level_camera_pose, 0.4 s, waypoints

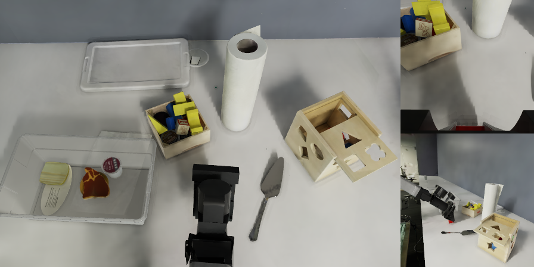R 25 752 260, 6 61 79, 100 1 -8, 36. Camera 780, -1 86 51, 100 1 0
R506688315506561579600501492036

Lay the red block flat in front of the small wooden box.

R506689315506561579600501492030
